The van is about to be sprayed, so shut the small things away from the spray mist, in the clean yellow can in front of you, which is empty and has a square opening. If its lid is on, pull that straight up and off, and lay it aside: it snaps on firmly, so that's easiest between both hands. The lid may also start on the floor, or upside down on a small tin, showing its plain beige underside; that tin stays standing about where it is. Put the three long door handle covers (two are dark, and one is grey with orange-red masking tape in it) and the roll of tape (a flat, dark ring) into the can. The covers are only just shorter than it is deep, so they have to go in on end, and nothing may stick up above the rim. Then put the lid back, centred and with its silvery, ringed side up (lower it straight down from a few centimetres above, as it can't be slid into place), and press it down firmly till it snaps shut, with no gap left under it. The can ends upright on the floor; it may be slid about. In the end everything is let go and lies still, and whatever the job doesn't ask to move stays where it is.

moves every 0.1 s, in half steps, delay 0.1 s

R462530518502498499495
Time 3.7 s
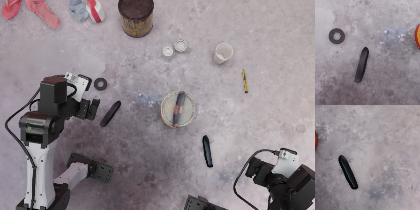C582 R585702233514590542593503463094 L436701286514591540594501465094

R424558536504498499495
R392580549508498497493
R395572557515506495493
R408564565521514493493
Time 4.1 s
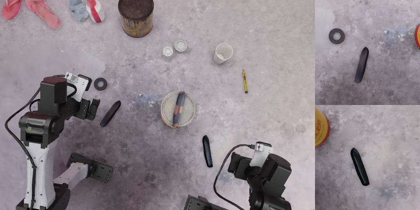C582 R570715237508591540596504472086 L436701286514591540594501465094

R412564569523518494493
R412564574523518494493
R412564574524518496493
R409568579524518496493
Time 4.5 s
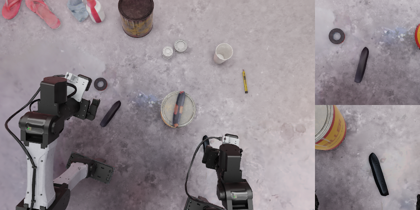C582 R551728244509590543597502475076 L436701286514591540594501465094

R407574580522518496493
R403576579522516496493
R401572580523516498493
R400574578523514498495
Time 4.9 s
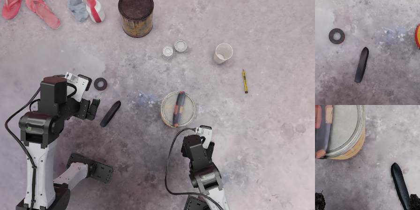C582 R533743253511588546597501475066 L436701286514591540594501465094

R400574576523512498500
R428572572521512499500
R455564571519512500500
R486542567520512501500
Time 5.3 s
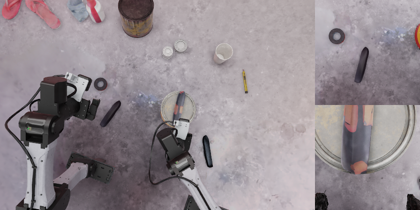C582 R518759261512586549597501475063 L436701286514591540594501465094

R499528558517510500500
R505508543515508501500
R511502530510508499500
R511498519508508497500
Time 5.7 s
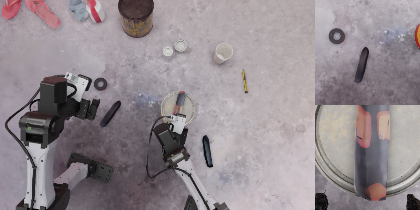C582 R515764268511584553596504474063 L436701286514591540594501465094

R511500513505506496500
R512502511504506494500
R512502511504506494500
R512502509502506495500
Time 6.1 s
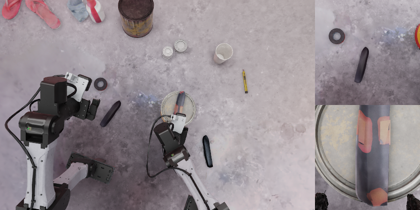C582 R515764269511583554596504473063 L436701286514591540594501465094

R509500507503504497500
R505496507
R501494504
R499496503
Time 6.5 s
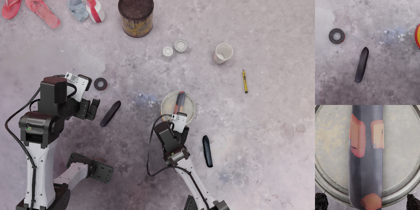C582 R517764270514583555596502471063 L436701286514591540594501465094

hold
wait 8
R500516511
R503532520
R505546526
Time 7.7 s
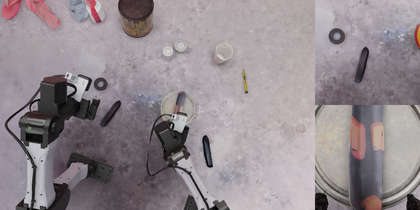C582 R517764270514582555596503471063 L436701286514591540594501465094

R505552526
R501546521
R495540517
R495536510499494503500
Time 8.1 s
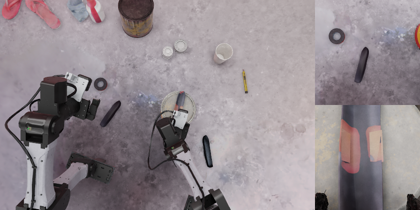C582 R519771274516582555595503468063 L436701286514591540594501465094

R496538506498494501500
R496532501496492501500
R497530497496492499500
R497516492494492500500
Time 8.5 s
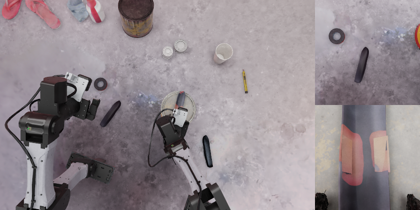C582 R519774277516581557594504467063 L436701286514591540594501465094

R497508491494492500500
R498508488493492498495
R498510488493492498495
R498510488493492498493
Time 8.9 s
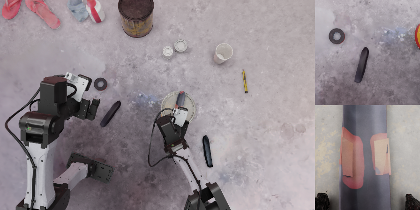C582 R519774277516581557594504467059 L436701286514591540594501465094

R498510488493492498493
R498510488493492498493
R498510488493492498493
R498510488494494500493
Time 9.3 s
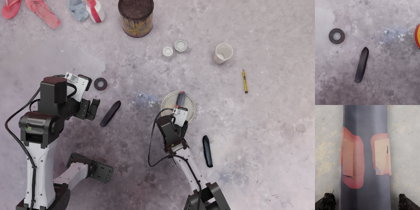C582 R519774277516581557595504468050 L436701286514591540594501465094

R498508488494496500493
R500508489494498500493
R502508489496498499493
R500506489496498499493
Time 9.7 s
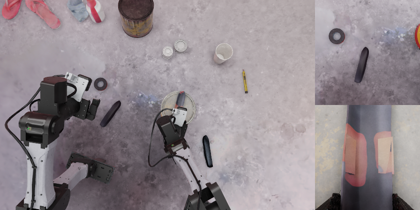C582 R518775277514581556595504470039 L436701286514591540594501465094

R499506490496498501493
R500506489496500501495
R501506491496500499495
R501490491496500499506
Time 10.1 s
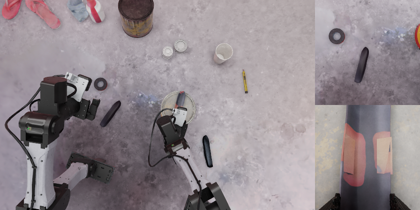C582 R518775277515581556595504470037 L436701286514591540594501465094

R501474491
R500440494
R499408498
R498412507
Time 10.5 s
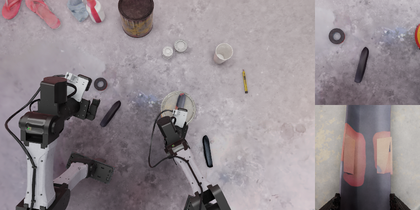C582 R519774274514584552596501471037 L436701286514591540594501465094

R494424519511502502500
R497450520511502502500
R498466518511502500500
R495466523511502500500
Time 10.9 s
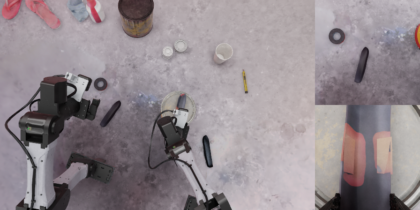C582 R519768273514585551596501471037 L436701286514591540594501465094

R494464525513502502500
R496464525513502502500
R497470520511502500500
R499478515509502501500
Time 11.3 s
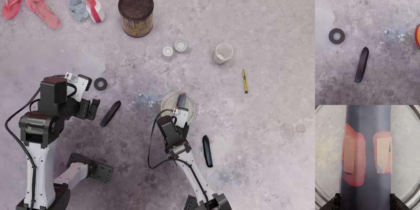C582 R518766274513584552596502471037 L436701286514591540594501465094

R500486513506502500500
R503494508
R502496506
R502496506
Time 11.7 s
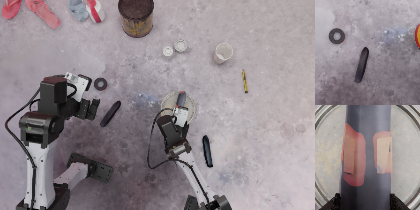C582 R518764275513583554596503471037 L436701286514591540594501465094

R501498504
R499498504
R499498504
hold
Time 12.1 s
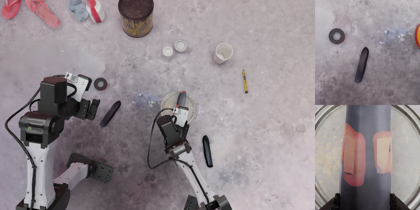C582 R518763275514583554596503471037 L436701286514591540594501465094

hold
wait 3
R548492474500492500500
R594484447499482498500
R631496421499474498500
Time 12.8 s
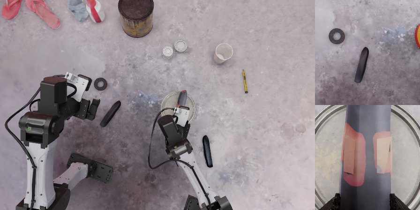C582 R522762275514582556596503471037 L436701286514591540594501465094

R632516413496466499500
R614552415494458500500
R600576418492452503500
R590592424493450505500
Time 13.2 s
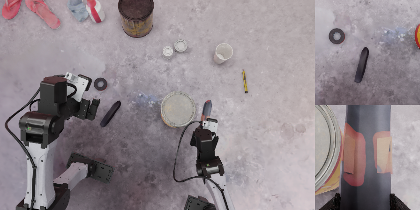C582 R550761262513581557597501476037 L436701286514591540594501465094

R580596431498448505500
R568602440502446506500
R561608444505446507500
R554624449503446508500
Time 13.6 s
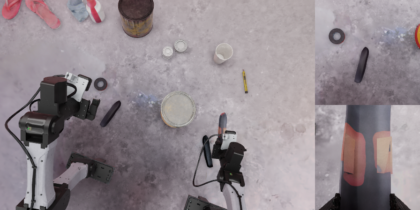C582 R571775249508583555599499487037 L436701286514591540594501465094

R548628449505446509500
R541626455509448507500
R538624459513452506500
R528618471517458505500
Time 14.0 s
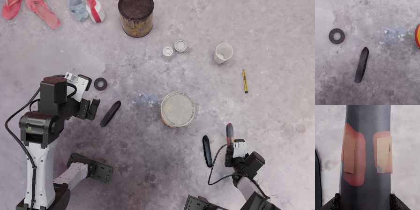C582 R587797238499587550600502499037 L436701286514591540594501465094

R529612485518466504500
R507592502520472503500
R486580507517478507500
R465554508514482510500
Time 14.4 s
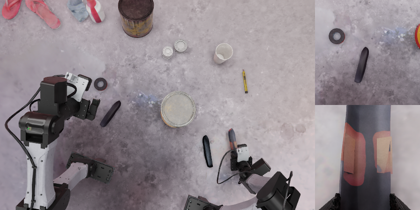C582 R597816233496586551600500508037 L436701286514591540594501465094

R460538506512486511500
R456526501509488514500
R453526498508490516500
R449522495506490517514
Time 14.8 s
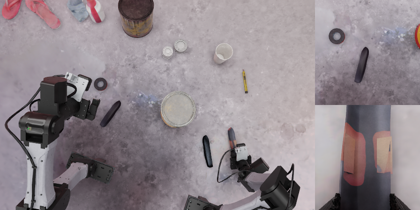C582 R599821235497584554599496511037 L436701286514591540594501465094

R446518492505490520512
R446514492503490520507
R444514490503492520500
R443514489501492521500
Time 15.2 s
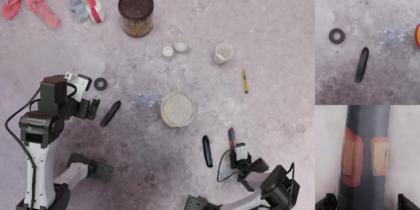C582 R599822236498583555599494512049 L436701286514591540594501465094

R442516487502492523500
R446504485501494521500
R455490486500494517500
R470464481500496513500
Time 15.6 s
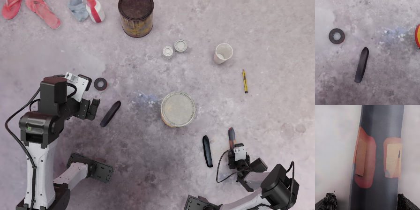C582 R596823235493583556599499514049 L436701286514591540594501465094

R483440476499496509500
R496410470
R502394459
R494426464500498506500
